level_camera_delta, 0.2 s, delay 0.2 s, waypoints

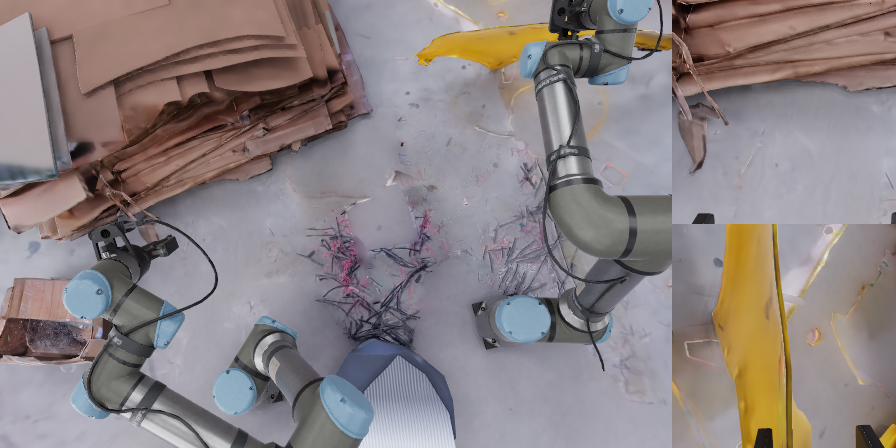R 481 1044 807, -9 82 57, 5 -57 82, 47. L -532 959 207, -13 86 49, 97 1 25, 88. Camera 1387, -10 96 24, 99 10 0

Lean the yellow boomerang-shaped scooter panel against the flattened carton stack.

R528496490506498511489 L500500500
